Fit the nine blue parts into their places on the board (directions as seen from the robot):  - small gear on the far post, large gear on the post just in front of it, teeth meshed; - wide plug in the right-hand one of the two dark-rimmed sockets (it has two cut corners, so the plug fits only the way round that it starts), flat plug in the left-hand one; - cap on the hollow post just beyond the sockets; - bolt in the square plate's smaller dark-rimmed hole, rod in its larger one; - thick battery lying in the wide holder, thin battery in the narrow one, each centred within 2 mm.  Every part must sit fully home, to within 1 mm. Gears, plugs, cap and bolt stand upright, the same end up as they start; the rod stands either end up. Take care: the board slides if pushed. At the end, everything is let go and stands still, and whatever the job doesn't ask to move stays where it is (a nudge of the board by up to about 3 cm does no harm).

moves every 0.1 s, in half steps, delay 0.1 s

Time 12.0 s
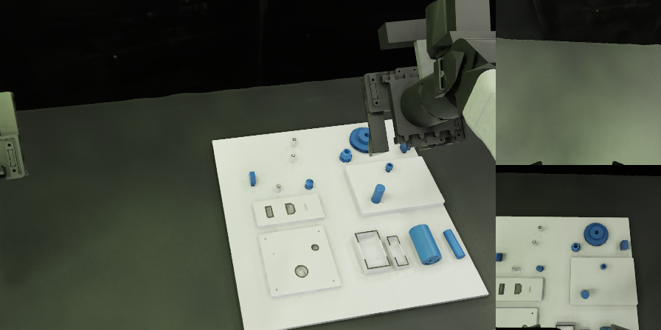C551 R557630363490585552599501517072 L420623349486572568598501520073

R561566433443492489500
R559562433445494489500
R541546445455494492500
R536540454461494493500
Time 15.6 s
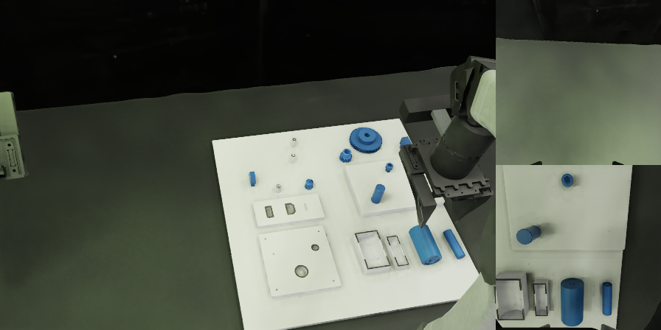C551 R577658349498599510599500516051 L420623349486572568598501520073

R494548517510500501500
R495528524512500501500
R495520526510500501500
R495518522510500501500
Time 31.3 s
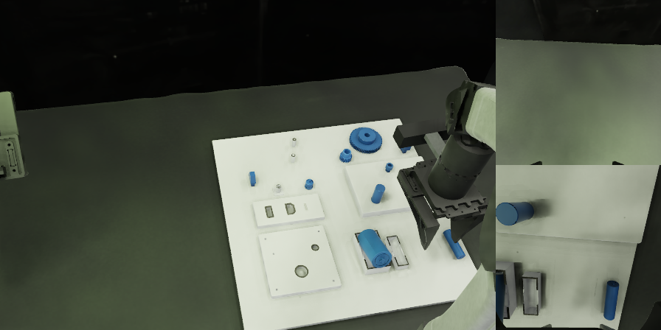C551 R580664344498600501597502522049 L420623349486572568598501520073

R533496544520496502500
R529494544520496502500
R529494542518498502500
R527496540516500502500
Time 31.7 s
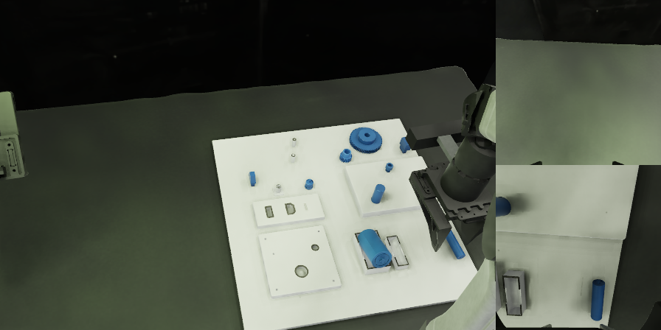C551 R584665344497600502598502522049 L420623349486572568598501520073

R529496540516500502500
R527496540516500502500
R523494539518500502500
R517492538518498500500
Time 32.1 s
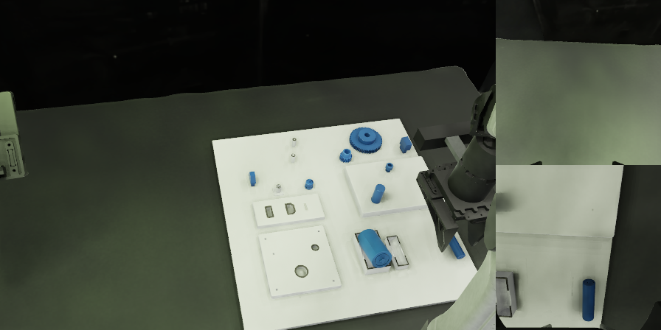C551 R586665345497600501598503520049 L420623349486572568598501520073

R513490538518496500500
R511490538518496500500
R511490538518496500500
R511490538518496500500
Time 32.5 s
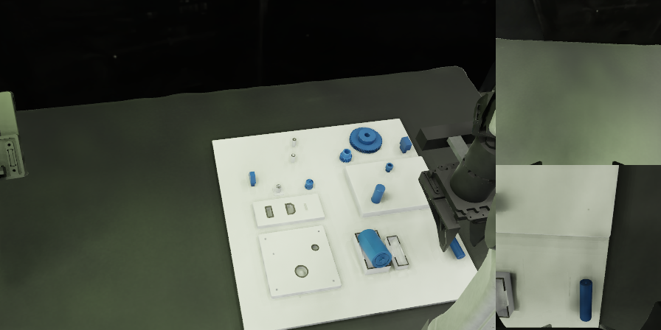C551 R587665345496600502598503520049 L420623349486572568598501520073

R512490536516498500500
R509492525512498499500
R504496513506500501500
hold
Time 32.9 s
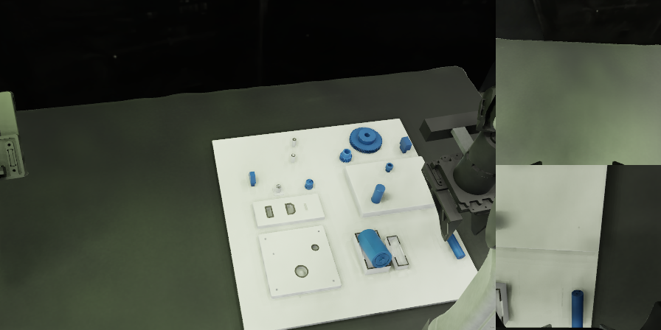C551 R588665349496600508598502521049 L420623349486572568598501520073

hold
hold
hold
R501512504502500498483
R505520509504500499483
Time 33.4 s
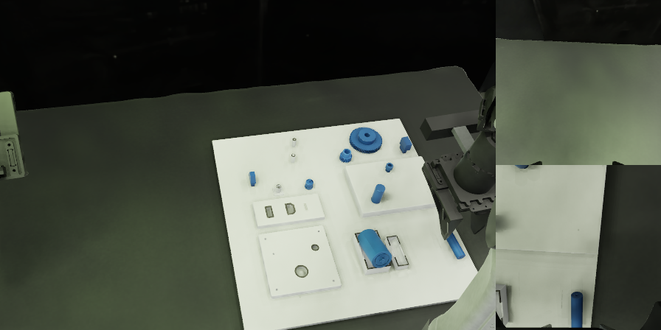C551 R588665350496600509598502521040 L420623349486572568598501520073

R506528513506500497493
R503530506502500498508
R497534492
R493538479492500503500
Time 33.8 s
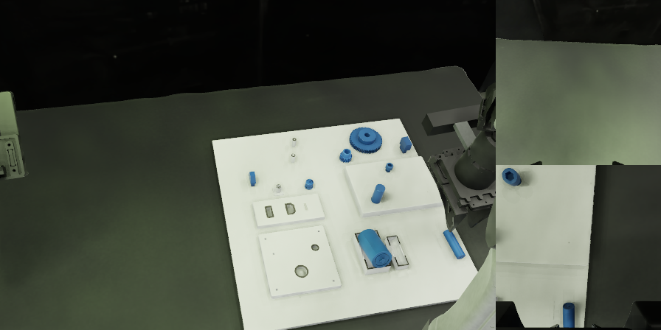C551 R590665354498599515598498521033 L420623349486572568598501520073

R490540470487500504500
R488538470487500504500
R488538470487500504500
R489534472487500504500
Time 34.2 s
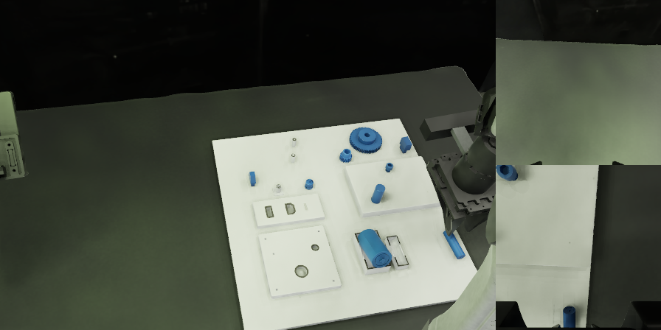C551 R589668352498599513598499521032 L420623349486572568598501520073

R491530475490500503500
R491524477492500503500
R493522479492500503500
R493520479492500503500
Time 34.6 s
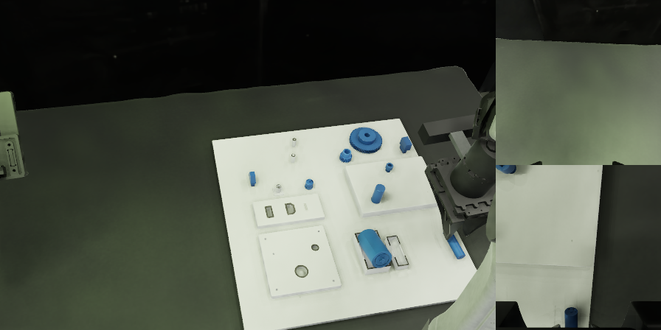C551 R589669352497599512598500521032 L420623349486572568598501520073

R493520479492500503500
R492518481492500503500
R496512487
R499504494
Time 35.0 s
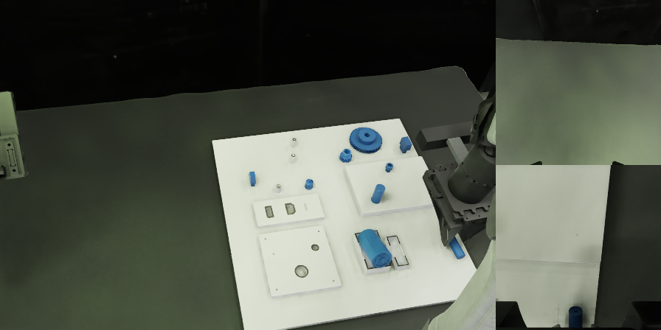C551 R588671350496599509598502521032 L420623349486572568598501520073

hold
hold
hold
R500500498500500500474
R500500498500500500474
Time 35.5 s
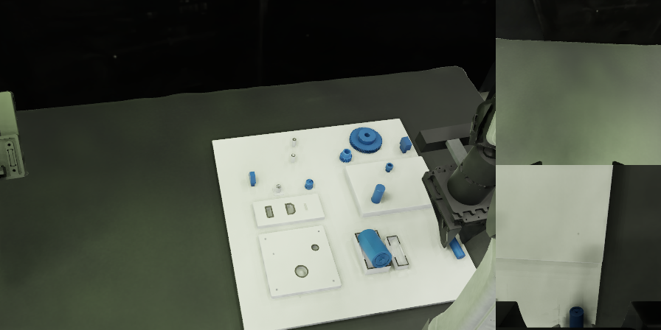C551 R588672350496600509598502521020 L420623349486572568598501520073

R500500498500500500486
R500498498500500500495
R500498500500500500495
R500498500500500498495
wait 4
R484478484492512499490
R470456468484524500490
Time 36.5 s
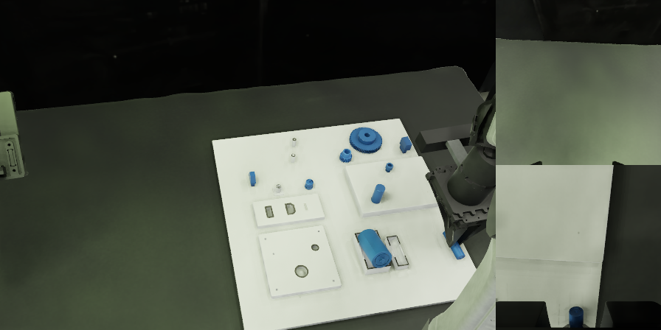C551 R588672349496600509598502521011 L420623349486572568598501520073

R443446469480526500490
R422442478482522496490
R422446494489516493490
R429456507495510493490
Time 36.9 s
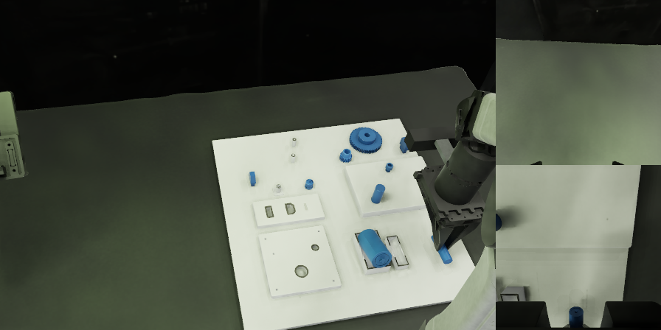C551 R577667346496600500599504514011 L420623349486572568598501520073

R444466513499508492490
R453474520503504492490
R461476521503502492490
R471476523505502495490
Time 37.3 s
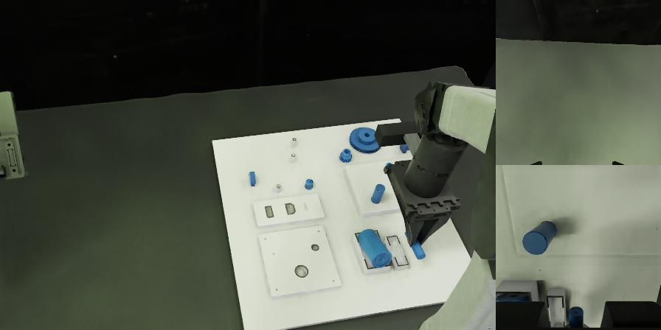C551 R568666346497600498599503516011 L420623349486572568598501520073

R480484516503502494490
R487490506499504496490
R490496501497502496490
R492500499497502496490
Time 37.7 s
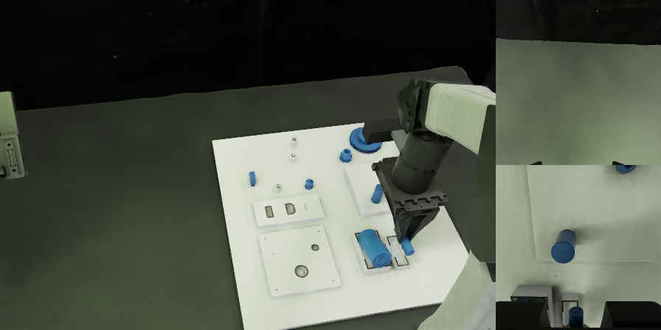C551 R565665347498600499599503516011 L420623349486572568598501520073

R491504495495500495490
R491508493493500495490
R493508491492502497490
R495508491492502497490
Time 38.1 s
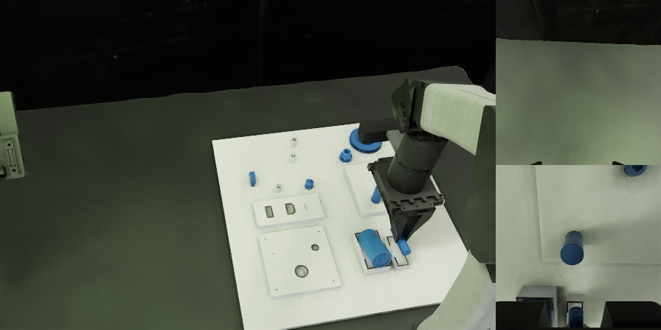C551 R564666347498600498598502517011 L420623349486572568598501520073

R499506492494502497490
R499506494494502497490
R499504494494502497490
R499504496494502497490
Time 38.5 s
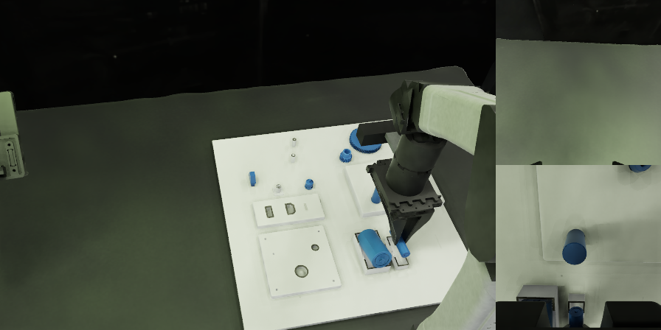C551 R564666347498600497598502517011 L420623349486572568598501520073

R498502498
hold
hold
R502496500
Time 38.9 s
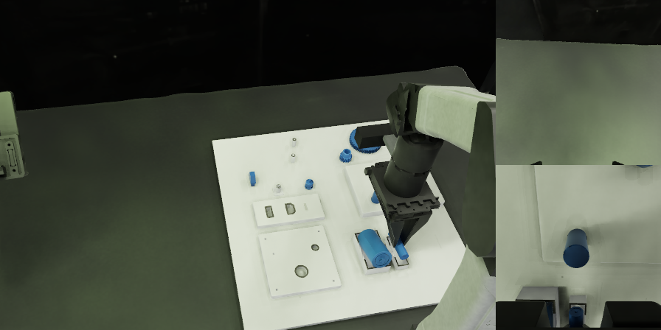C551 R564667346499600495599502517011 L420623349486572568598501520073

R502496502
R500496502
R500496504
R500496504
R499496506
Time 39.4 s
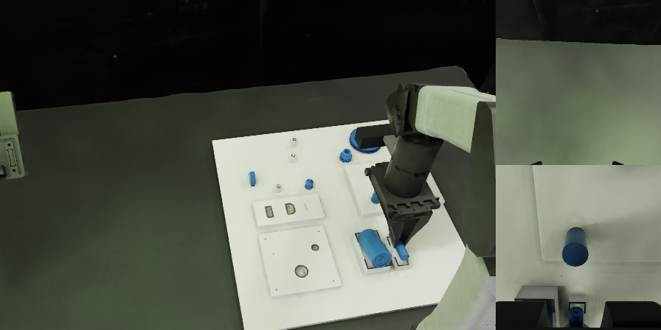C551 R564667346499600495599502516011 L420623349486572568598501520073

R500498504
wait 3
R500508496494502499490
R503516492488502499490
R503516490488502499490
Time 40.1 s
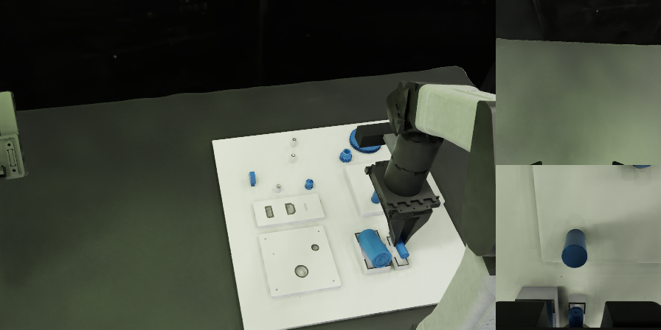C551 R564668346499600493599502516011 L420623349486572568598501520073

R503512492492502499490
R501504504500502500490
R500502518506502501490
R498504532512500501490
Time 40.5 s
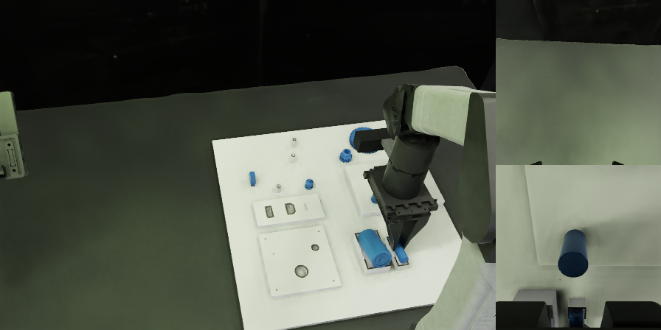C551 R564669346500600490599502516011 L420623349486572568598501520073

R497506542516500502490
R496510546522500503490
R495512554528500503490
R496512552534500504490
R498514550539500507490
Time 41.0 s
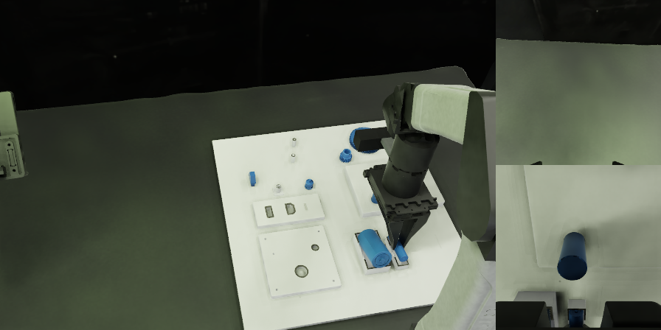C551 R564669346500600490599502515011 L420623349486572568598501520073

R497512538539500507490
R500506530537500507490
R499502522532500506490
R498502516525500507490
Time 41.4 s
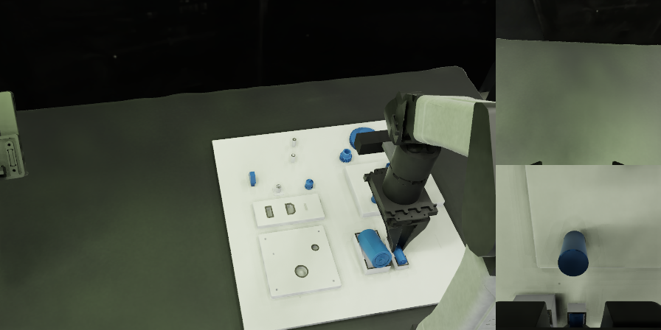C551 R564671346500600498599501515011 L420623349486572568598501520073

R498502516519500506490
R499502510515500506490
R498504504513500506490
R498504498511500505490
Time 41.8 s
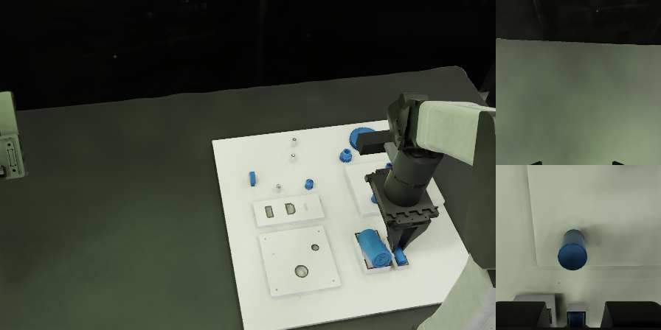C551 R564671346500600502599500515011 L420623349486572568598501520073

R499506492509500507490
R499506492507500507490
R499506494507500507490
R499506494505500505490
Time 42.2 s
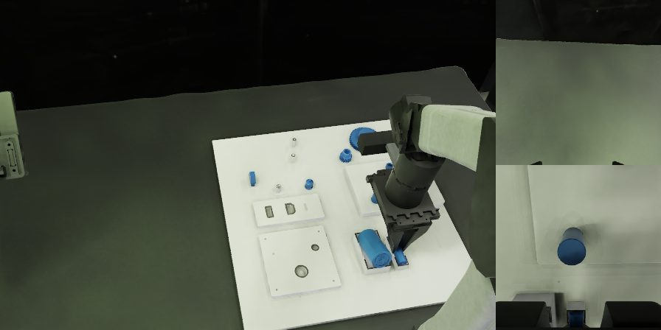C551 R564671346499600504599500515011 L420623349486572568598501520073

R499506494505500505490
R499506494505500505490
R499506494505498505490
R499506494
R499506494
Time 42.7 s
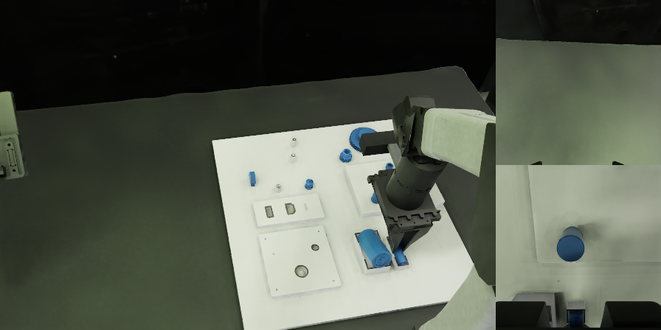C551 R564671346498600507599501514011 L420623349486572568598501520073

R499506494
R499506494
R499506494
R498502498498500502516
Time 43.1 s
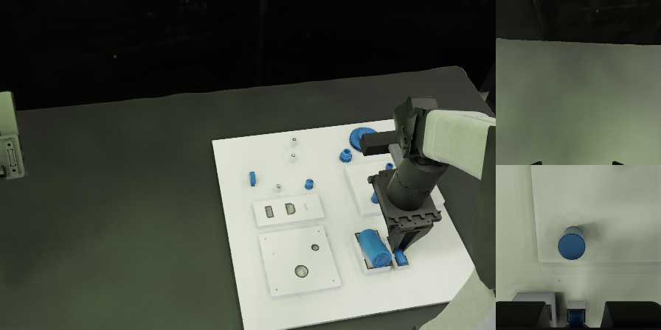C551 R564670346498600508599501515011 L420623349486572568598501520073

R500498500500500500515
R500488500500500500515
R506478501
R502454486491508495500
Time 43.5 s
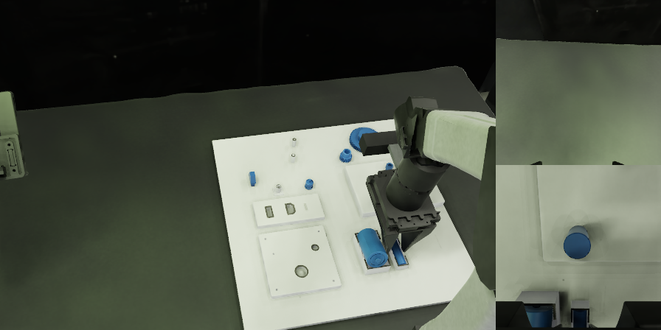C551 R563670346496600508599503515027 L420623349486572568598501520073

R497430471482514496500
R494422503482518496500
R487428537484520496500
R487444557486520496500
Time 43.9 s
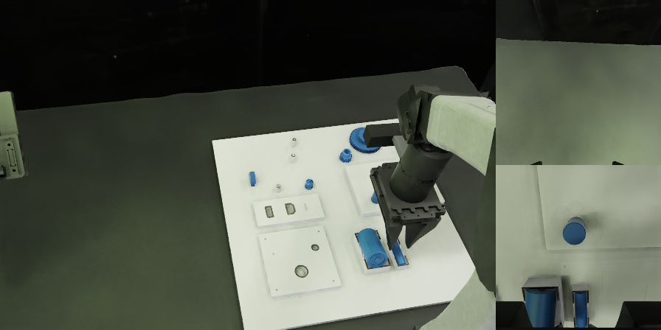C551 R563663346496600503599504510026 L420623349486572568598501520073

R484466565484516496500
R485476557484514496500
R485480553489512495500
R488480547491510495500
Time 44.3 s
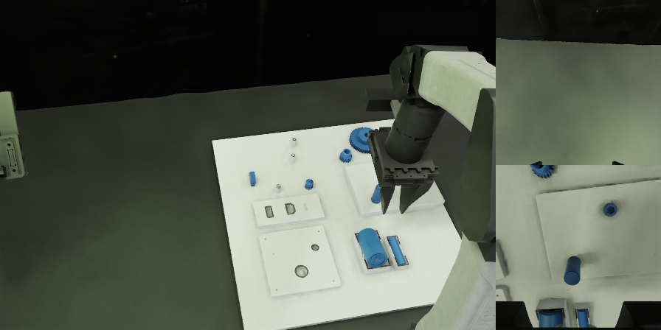C551 R561658359496600500600504503026 L420623349486572568598501520073

R491484527491506495500
R493488523493504495500
R496490520495504495500
R495492524497504496500
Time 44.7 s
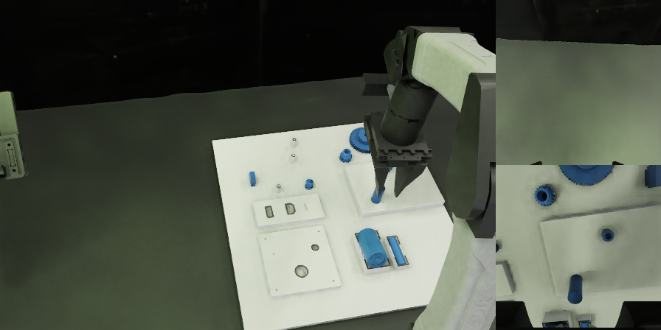C551 R560657364496600499600504501026 L420623349486572568598501520073

R495492526499502496500
R495492524
R493494521497502496500
R493494521497502496500
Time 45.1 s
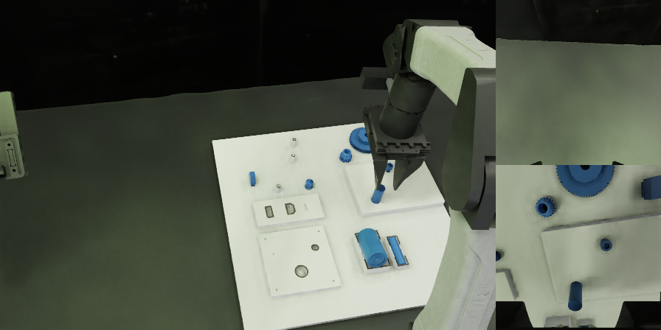C551 R560656367496600500600504501026 L420623349486572568598501520073

R491494521497502496500
R494494515497502496500
R495494509497502496500
R496496503497502496500
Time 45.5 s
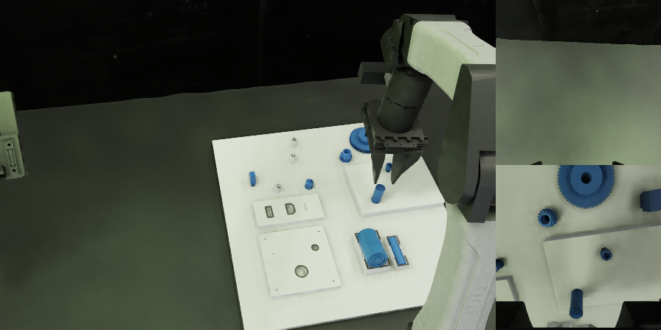C551 R560656370496600501600504500026 L420623349486572568598501520073

R496496503497502496500
R496496503497502496500
R498496504497500496500
hold
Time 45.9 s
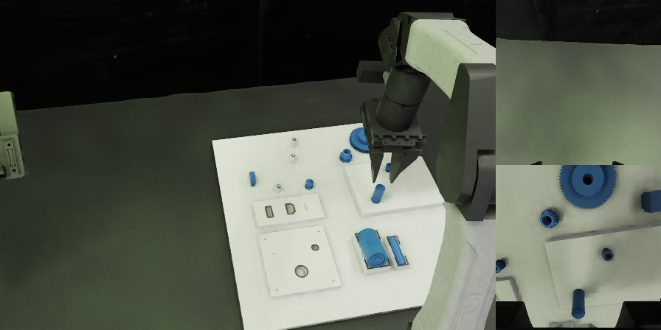C551 R559656370496600500600504500026 L420623349486572568598501520073

hold
hold
hold
hold
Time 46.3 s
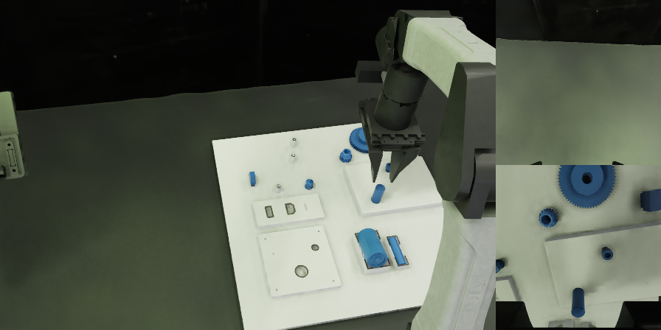C551 R559656370498600498600502500026 L420623349486572568598501520073

hold
hold
R500516516508500499508
R500532530514500500508
R500534530514500500506
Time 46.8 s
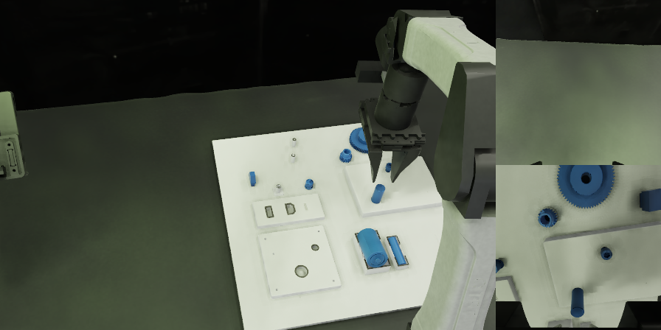C551 R559656371498600500600502500035 L420623349486572568598501520073

R500546520510500499500
R499550508504500500500
R500550502
R500546502500500500500
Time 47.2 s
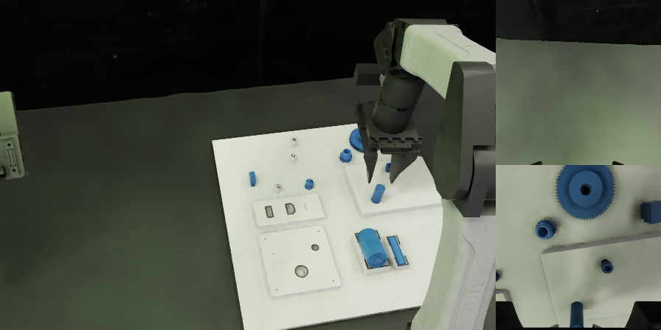C551 R559660372498600502600502500035 L420623349486572568598501520073

R500534504
R500530502
R498528498502500500500
R499530492
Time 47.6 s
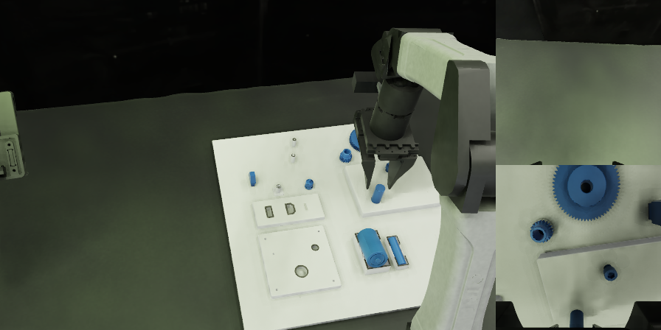C551 R559664372498600500600502500035 L420623349486572568598501520073

R499530492498500500500
R499532492
R499526496
R498522498
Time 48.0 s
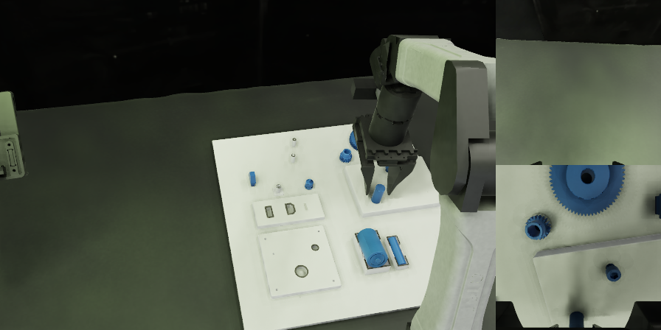C551 R559666370498600499600502500035 L420623349486572568598501520073

R500518500
R500516502
R500516502
R500516500
R500514500
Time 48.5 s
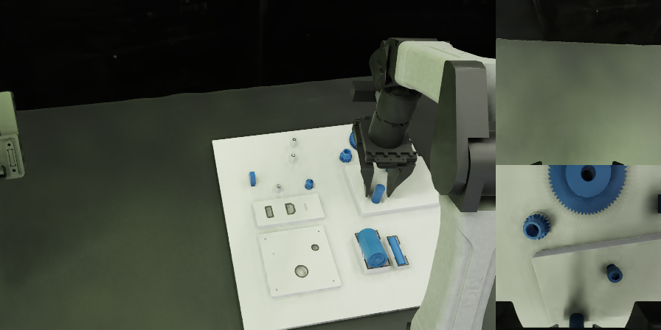C551 R559667370499600499600501500035 L420623349486572568598501520073

R500508502
R500504504
hold
hold
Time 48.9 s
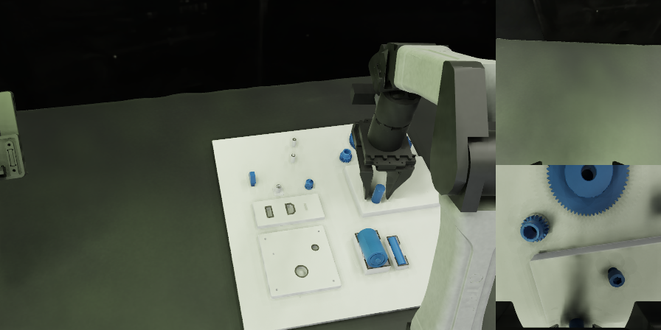C551 R559668370499600500600501500035 L420623349486572568598501520073

hold
hold
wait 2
R498498498498500500472
R498498498498500500472
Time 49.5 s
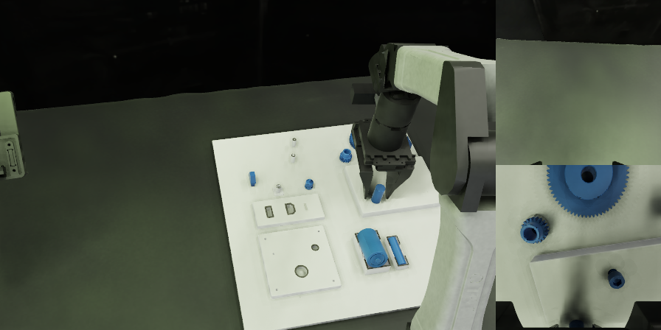C551 R559668371499600500600501500028 L420623349486572568598501520073

R500498498498500500485
R498498498498500502494
R498498498500500502494
R498498498500500502494
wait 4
R499474490496500501490
R498450482492500501490
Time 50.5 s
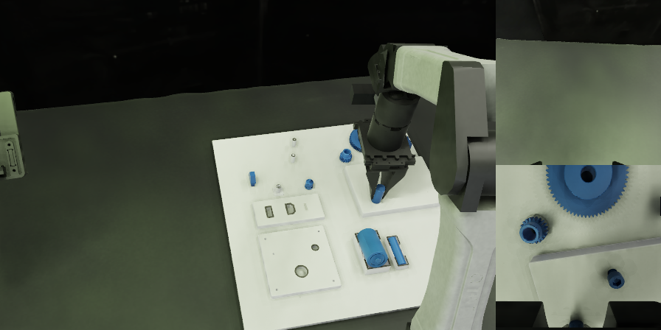C551 R560668371499600500600501500013 L420623349486572568598501520073

R481428492506492503490
R464412500520484504490
R444424479525474507490
R427438459525468509490
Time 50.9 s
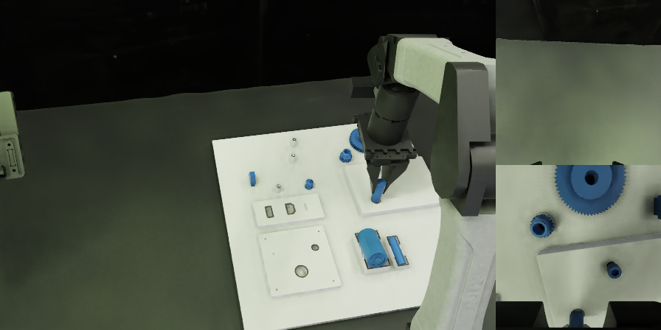C551 R558663370500600502600500503013 L420623349486572568598501520073

R439464454519472508490
R446484461519472508490
R445492469523470509490
R450490478525472507490
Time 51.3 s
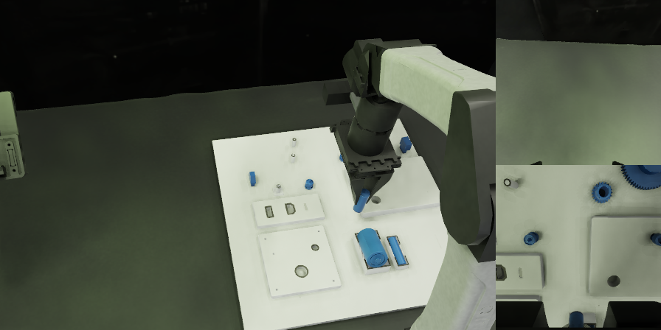C551 R548659360496600505598503517013 L420623349486572568598501520073

R442486477529470510490
R438486478531470510490
R450488484527474509490
R442488481529472510490
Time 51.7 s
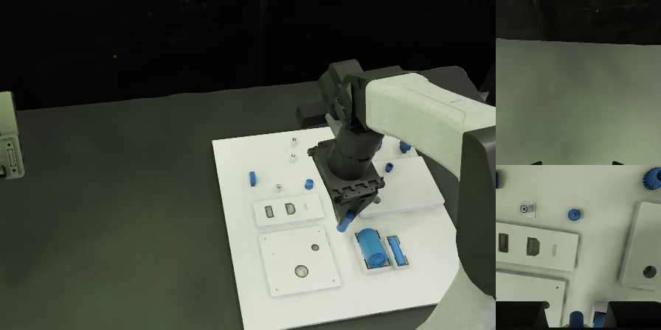C551 R540659351493599511595503532013 L420623349486572568598501520073

R436490482533472512490
R445490487529476510490
R445492489527478511490
R450494496527482511490
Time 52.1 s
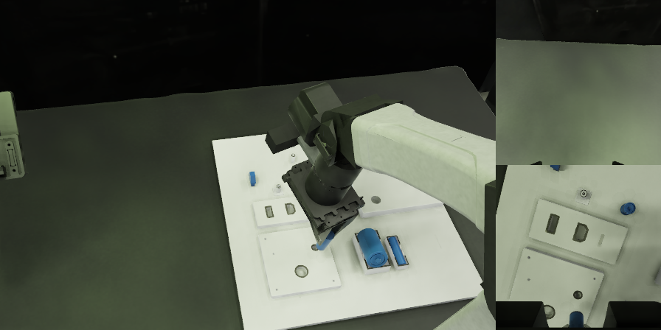C551 R532660344488598517588503547013 L420623349486572568598501520073

R451500490525482513490
R457496493523484511490
R471498503519492508490
R483502506513498506490
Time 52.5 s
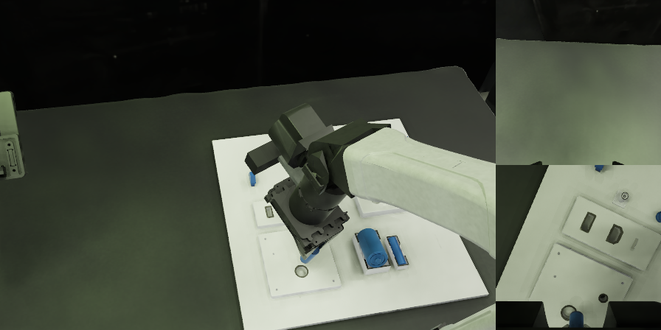C551 R526662339483597520582503557013 L420623349486572568598501520073

R491504507512500503490
R495504505510500503490
R495504505510500503490
R495504505510500503490
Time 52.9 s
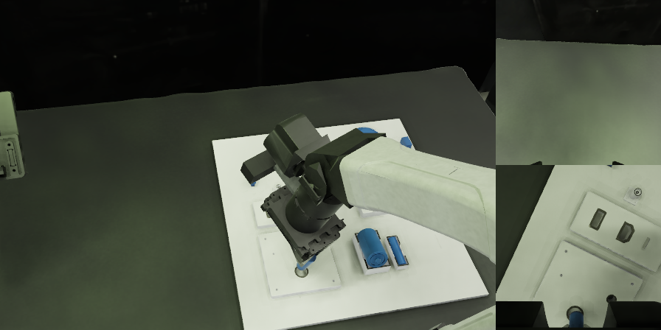C551 R525664337483597519581503558013 L420623349486572568598501520073

R493504505510500503490
R493502507510500503490
R493498511510500503490
R492494515512500503490
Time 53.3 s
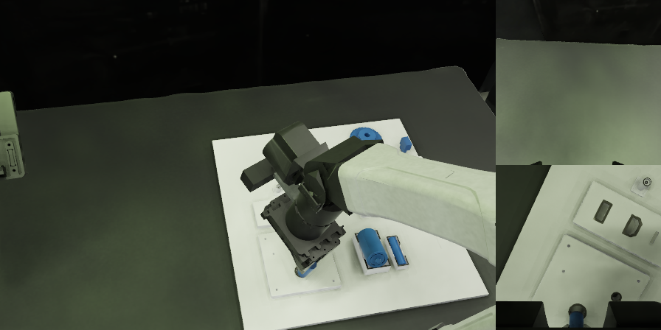C551 R525666335483597518581503559013 L420623349486572568598501520073

R492494515512502503490
R492494515512502503490
R494494515510502503490
R494494515510500503490
R496494514508500503490
